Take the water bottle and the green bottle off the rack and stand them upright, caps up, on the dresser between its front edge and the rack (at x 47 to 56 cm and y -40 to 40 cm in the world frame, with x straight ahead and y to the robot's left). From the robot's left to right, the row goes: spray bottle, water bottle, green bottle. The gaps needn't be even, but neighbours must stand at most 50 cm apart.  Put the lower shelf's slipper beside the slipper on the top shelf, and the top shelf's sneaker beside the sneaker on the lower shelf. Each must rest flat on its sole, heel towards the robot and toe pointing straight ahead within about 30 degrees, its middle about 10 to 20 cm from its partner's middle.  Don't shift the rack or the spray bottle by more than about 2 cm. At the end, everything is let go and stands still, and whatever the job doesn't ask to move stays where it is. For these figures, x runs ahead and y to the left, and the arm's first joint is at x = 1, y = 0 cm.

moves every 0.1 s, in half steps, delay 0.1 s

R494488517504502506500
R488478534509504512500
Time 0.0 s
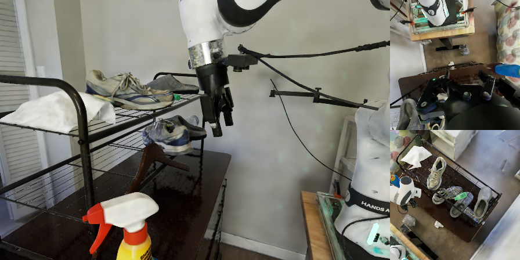C516 R521542382528596494455508411084e618448381

R476454566515506523500
R470434593521510531500
R464416615524514539500
R466408624527514542500
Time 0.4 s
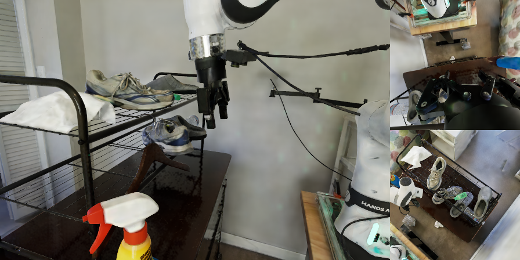C516 R516537390518598500453508412084e621447380

R471418615526514539500
R476432602523512536500
R480446591523512532500
R490468562516510521500
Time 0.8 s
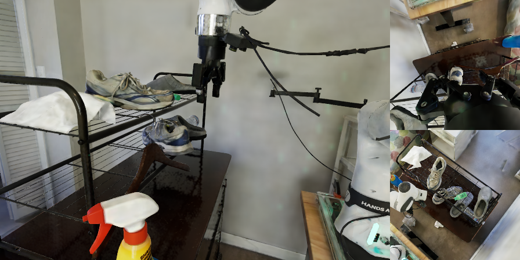C516 R509525407498599511446508416084e628447379

R489474564516510521500
R484476573517510523500
R477472585518510526500
R488478568514508520500
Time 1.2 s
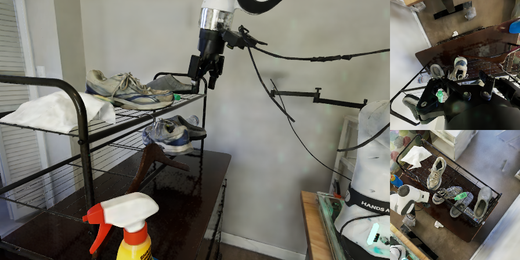C516 R505520416487597518442508419084e631447378

R487482570514508520495
R483482575515508523495
R477482587518510526500
R488488568515508518500
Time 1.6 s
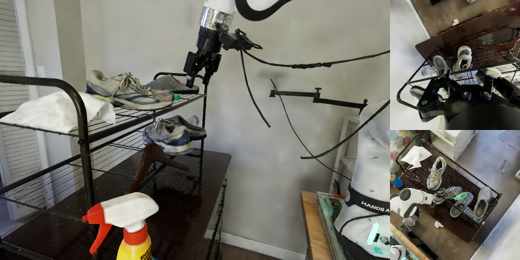C516 R500516427477594525439506421079e631447378

R485492569515508518500
R477496575516508521500
R468498586517510523500
R477504568513508517500
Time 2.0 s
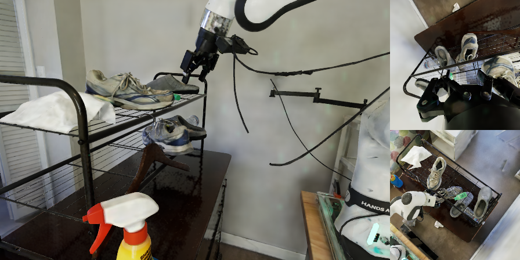C516 R496514437468589533436505424079e630447378

R474506571511508517493
R470506576512508519493
R466504581514508520494
R475506570511506517500
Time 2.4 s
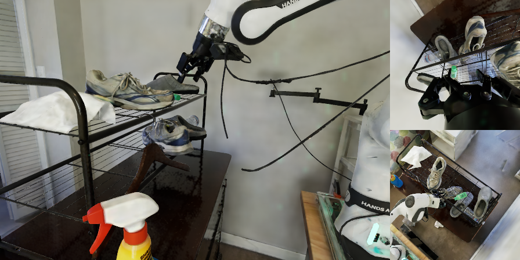C516 R492514447461583539433503426071e627447380

R478508560510506514500
R481506553508504514500
R482502549509504512500
R484502543507504511500
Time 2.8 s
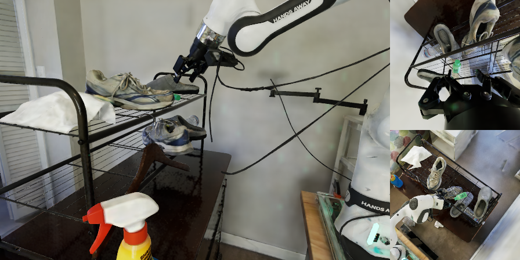C516 R488515455456578544431502428071e624447382

R488502538507504509500
R488500532506504507500
R493500525504504506500
R492498523504504506500
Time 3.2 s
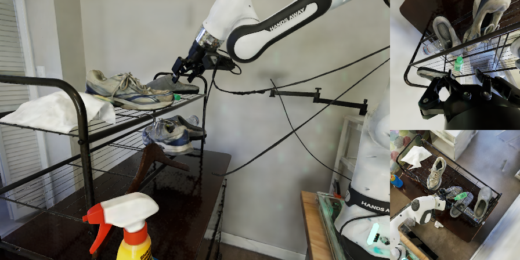C516 R486515459453575547430501429071e622447384

R491498524504504506500
R490498528504502506500
R490498528505502504500
R491498524
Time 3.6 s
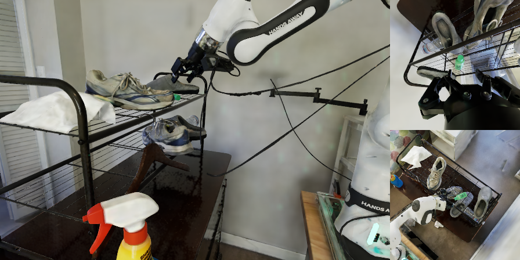C516 R485515461452573548429500429071e621447385

R493498519
R493496514
R493494512
R493494512
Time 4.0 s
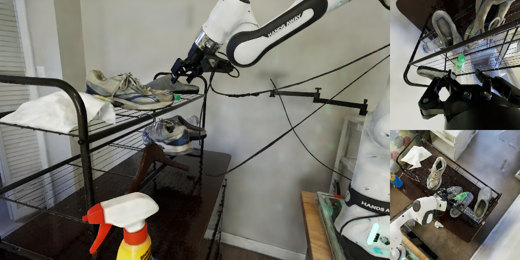C516 R485516462451573548429500429071e620448385

R493494512
R494496511
R495500507
R497500503
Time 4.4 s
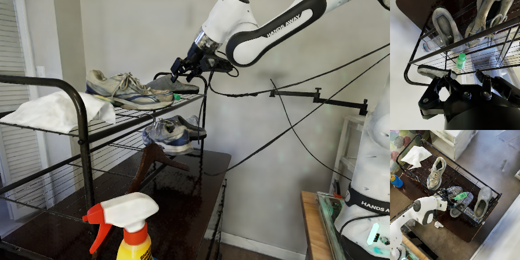C516 R484515464451572549429500430071e620448385

hold
hold
hold
hold
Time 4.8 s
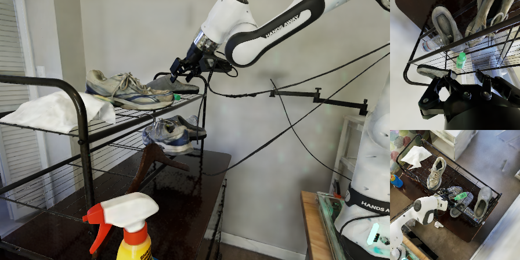C516 R484515464451572549429500430071e619448386

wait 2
R492516510
R480532520500502500500
R467550533
R458556538497504501500
R457552535
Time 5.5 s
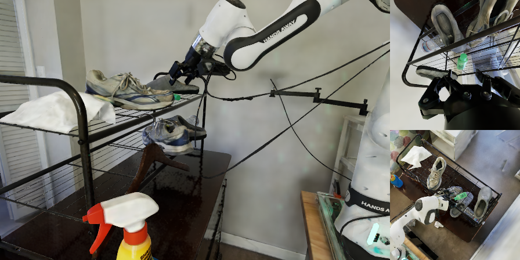C516 R482519466452572550428501431071e616448388

R460544532
R465532526
R472524519
R477518517
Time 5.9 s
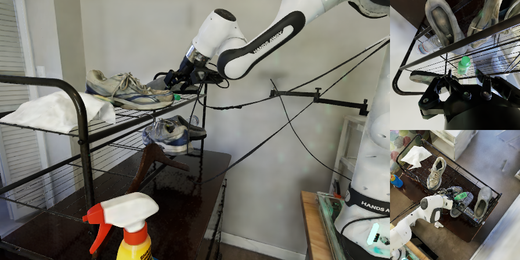C516 R478526471453572550427500431071e610450393

R483512511
R486512510
R488512510
R488514510
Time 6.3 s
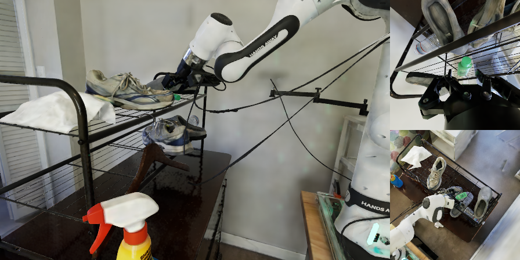C516 R476528473452572550427499431071e607451396

R487514512
R488512510
R491506507
R492504504
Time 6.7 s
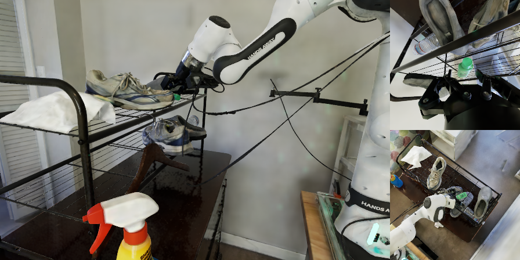C516 R475530474452572550427499431071e606452397

R495500502
hold
R497500501502500501460
R497502501502500501460
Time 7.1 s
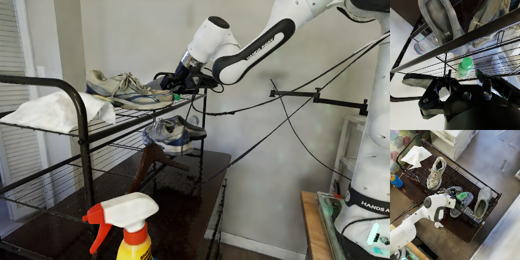C516 R474530474452572550427499431069e605452397

R497502501500500500460
R499502502500500500460
R499500502500500500460
R500500500500500500460
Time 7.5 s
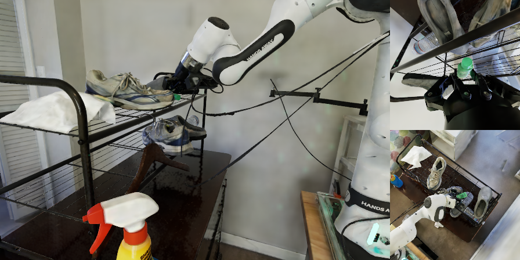C516 R474530474452572550427500431040e605452398

R501500498501500498462
R501500498501500498462
R508480495501500498462
R518460492
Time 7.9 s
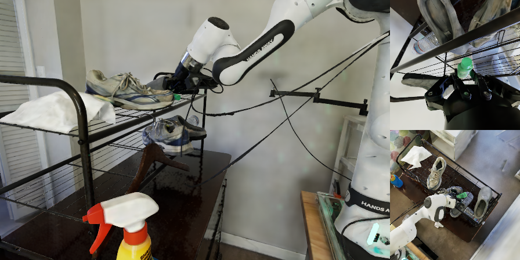C516 R474530474452572550427499431038e605452397

R538432488496502499490
R561408484495502496490
R590420488486508493490
R611444487478512490490
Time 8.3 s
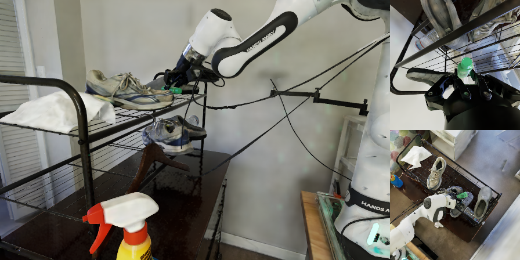C516 R476522475452572550426497432038e608451395

R614474486474512489490
R617496487470512489490
R617508487466512488490
R607510486467512490490
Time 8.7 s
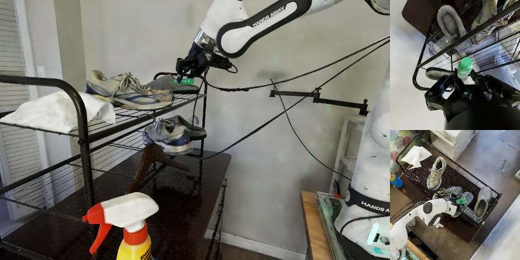C516 R489516477458579544421492439038e616448390

R607508486467512490490
R608506484465512491490
R600506483467510492490
R602506484465512491490
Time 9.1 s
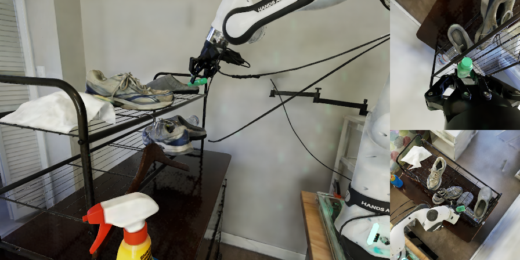C516 R503517479465587534415486448038e621448387

R604510485462514493490
R585508484466510494490
R579516486464512493490
R578524490460514492490
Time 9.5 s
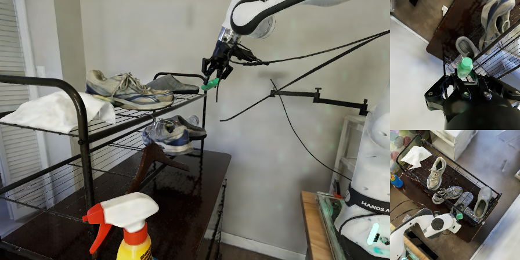C516 R517519480471593522411482459038e625447387

R573540493454518492490
R566552499451518493490
R547570504450520492490
R530582505450520492490
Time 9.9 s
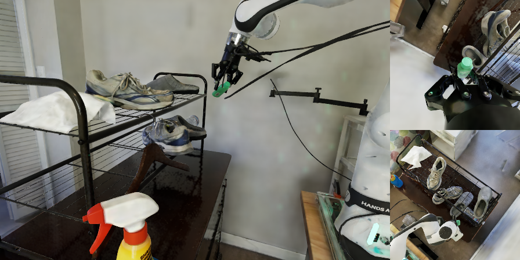C516 R528525480476597505406478473038e625448389

R512564502464512493490
R499566502466512494490
R494568498463512495490
R495560496465512496490
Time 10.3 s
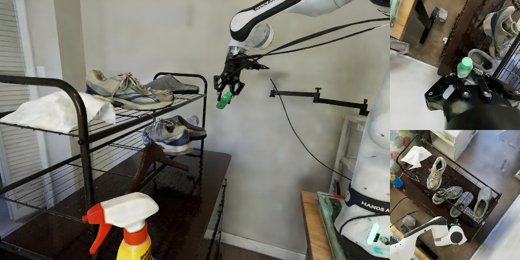C516 R532537481480597489403479486038e618449396

R496570501463516495490
R495576502462518494490
R493566502465516496490
R492572504463518495490
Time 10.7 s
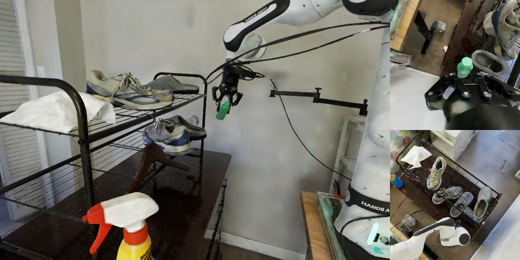C516 R532549482482595475402480496038e611452403

R492574504461520496490
R493564502463518497490
R492568504461518496490
R490572503460520494490
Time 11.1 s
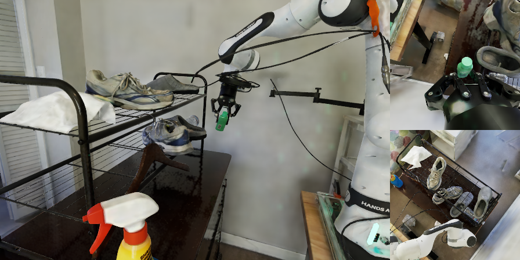C516 R532561482482591462402484507038e603457412

R489562502463518495490
R488568504462520494490
R488572504459520496490
R488562504463520497490
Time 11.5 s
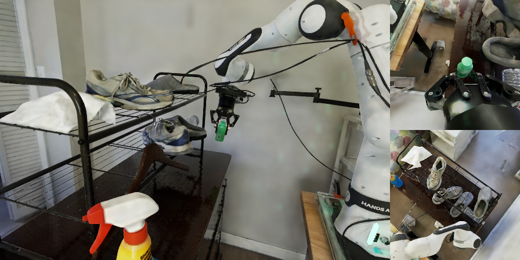C516 R532573483482585450402490517038e597465421

R489566507463520497490
R487570506461520496490
R485562505463520497490
R482558504470514500490
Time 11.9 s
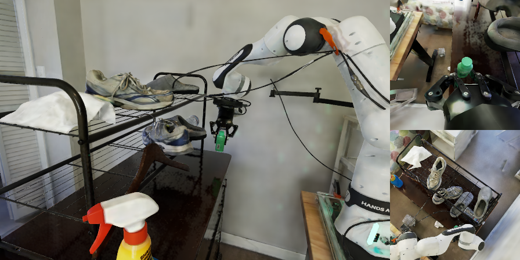C516 R533586484481577439404497527038e592474430

R480550503478510503490
R478538501483508505490
R477524498487508506490
R480508497490506505490
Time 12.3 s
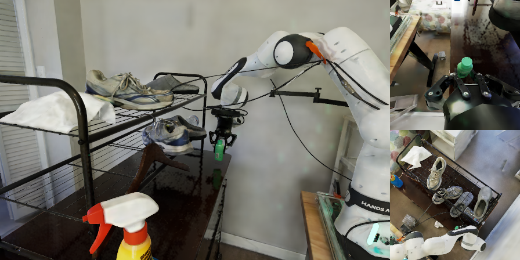C516 R533597485480573434405501530038e589483437

R482502498492506505490
R484500498492506505490
R484502496492506505490
R486502497492506505490
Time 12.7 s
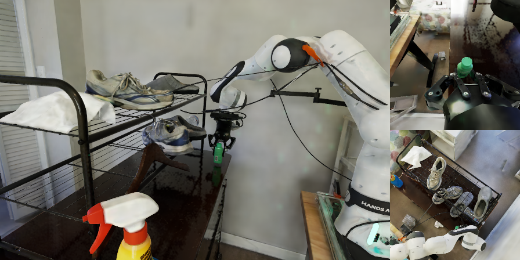C516 R532600485480572434405502530038e588486438

R486504497491506507490
R486506497493506508490
R485504499493506508490
R484498498493506508490
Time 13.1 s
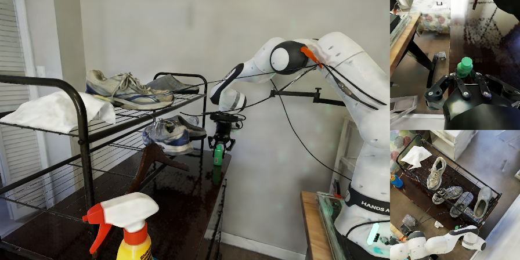C516 R532602485481572433405503530038e587487439

R484496498495506509490
R484496498495506507490
R484496498495506507490
R485496499495506507490
R486496497495506507490
R488496498495506507490
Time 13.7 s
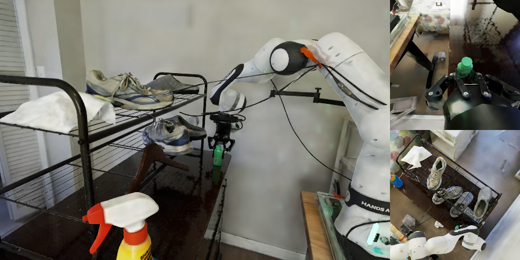C516 R531602485480571433405502531038e587488440

R494496500496504505490
R496496499
R498496499
R498496499
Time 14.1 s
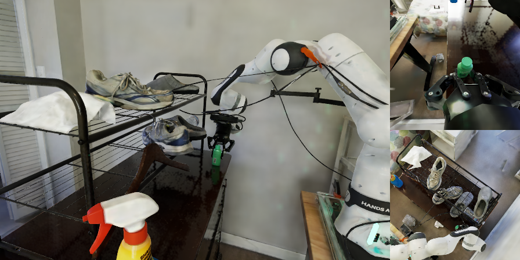C516 R530602485476569432406500533038e588488441

R499496497
hold
hold
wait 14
R502500501500500500534
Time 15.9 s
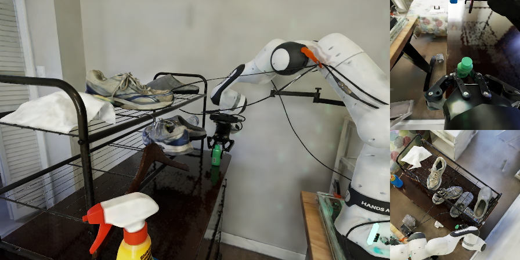C516 R530602484476569432406500533038e588488441

R501500503500500500534
R499500502500500500534
R499500502500500500526
R499502502500500500518
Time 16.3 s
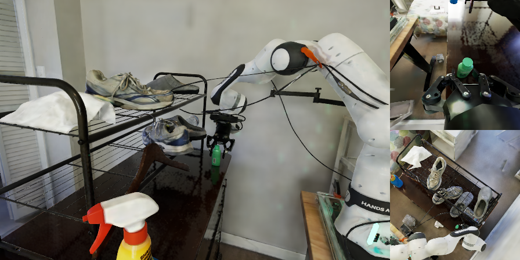C516 R530602484476569432406500533058e588488441

R499502502500500500509
hold
hold
hold
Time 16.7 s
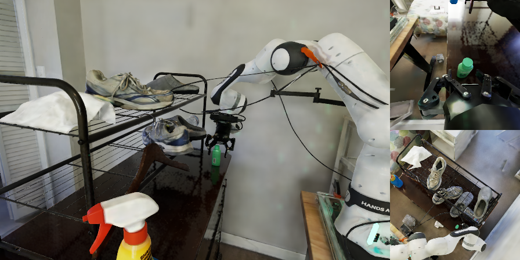C516 R530602484476569432406500533072e589488441

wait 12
R503482510
R506462519
R511428534
R518404545
R520394539510492508500
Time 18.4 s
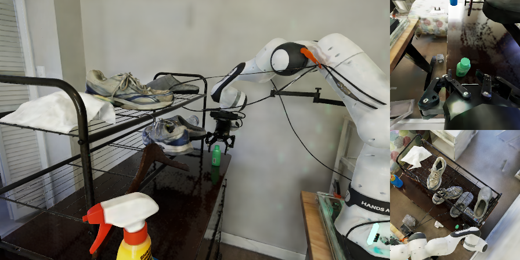C516 R530597487476569431405500533072e589488441

R521392529519484513500
R517412506527476518500
R514428486532468522500
R513446471535464526500
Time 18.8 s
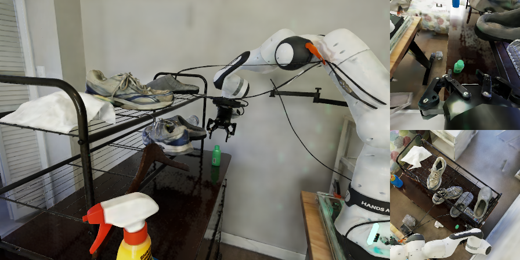C516 R531583494476573436404492526072e592483438

R512460462537464526500
R512464455539464527500
R513464454539464527500
R515460452541462528500
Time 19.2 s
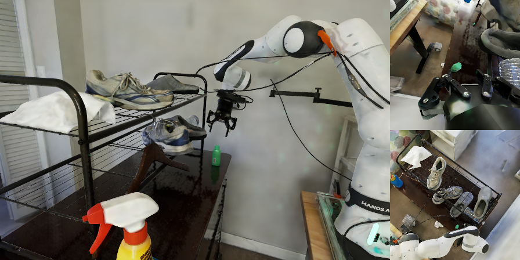C516 R530576492476580444403477508072e594474431

R515458452541462528500
R517458453541462528500
R517458453541462528500
R519460454541462528500
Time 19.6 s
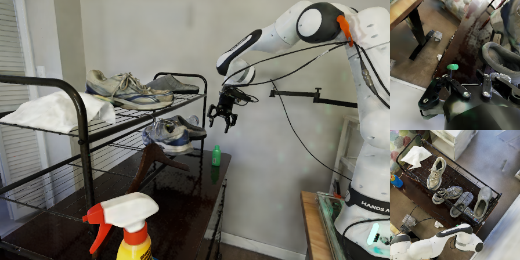C516 R530570489474585454408464486072e599464422

R519462454543462528500
R519462454543462528500
R517462453543462528500
R515460454543462528500
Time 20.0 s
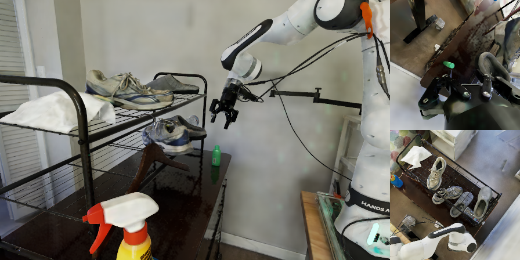C516 R530565486468588465418456464072e605457414

R513460454543464528500
R510458455543464528500
R510458455542464530500
R510458455542464530500
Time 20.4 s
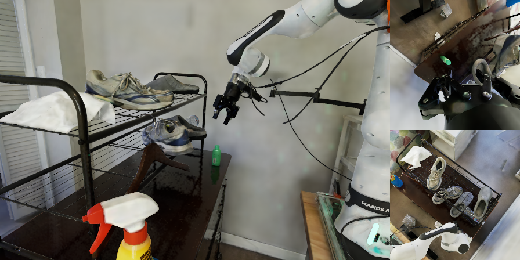C516 R529559483462589475431455443072e612452405

R509458457542464530500
R508460456543464528500
R502460454545464529500
R478466449548470526494
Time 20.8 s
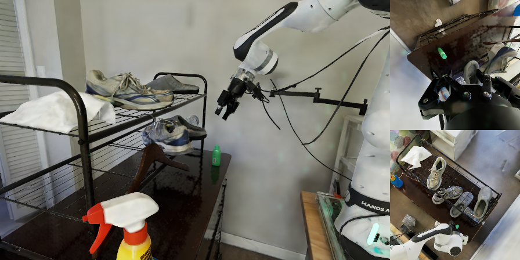C516 R529552479453587483449458425072e618449397

R455472443551474523494
R463482450541482515500
R455492449537488509492
R449496458536494507492
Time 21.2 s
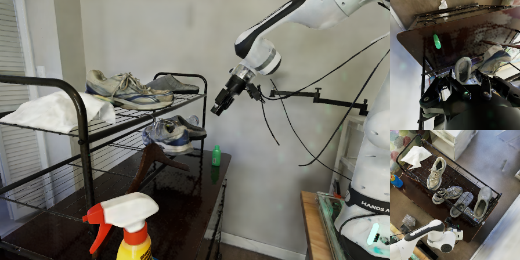C516 R521548474445583494462468413064e622448391

R442498462536496507494
R453500466530496505500
R460502470526496503494
R469504480525498503494
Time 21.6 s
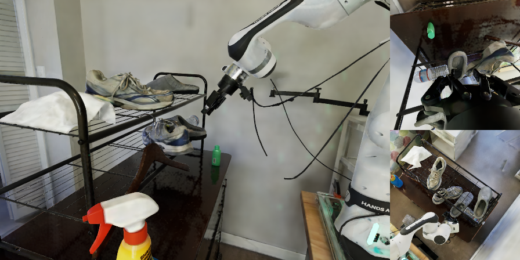C516 R511547468442582503464478409056e621448389

R473504486523500502500
R477506487521500501500
R481506487517500500500
R487506489515502501500
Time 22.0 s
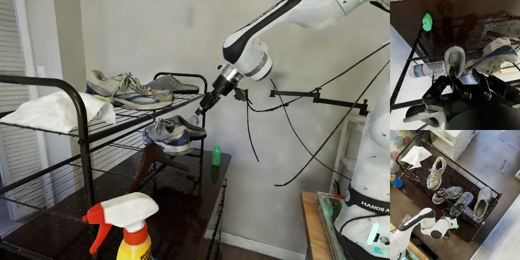C516 R505547466441580509465485408051e619448389

R495504492513502500500
R496502494513502500500
R496502492513502500500
R493502491513502500500
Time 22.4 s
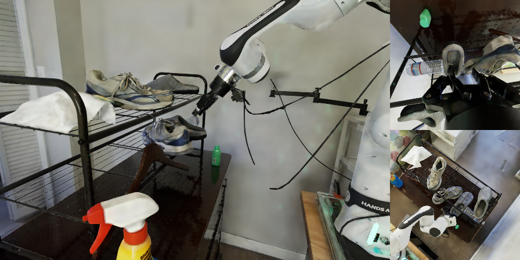C516 R502547465441580512465487407051e618448389

R491502490513500500500
R496502492511500500500
R501502496511500500500
R505500498509500499500
